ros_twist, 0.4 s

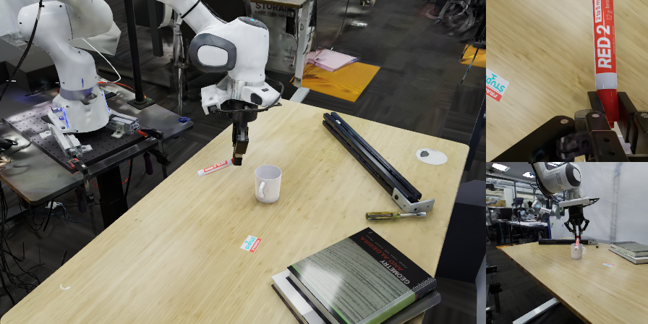R 584 85 145, 0 -16 -99, -74 67 -11, 17. Camera 1253 -630 792, -56 61 -56, 74 67 0

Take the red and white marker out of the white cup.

twist: {linear: {x: -0.112, y: -0.065, z: -0.134}, angular: {x: -0.42, y: 0.22, z: 1.30}}
gripper: {position: 0.000}
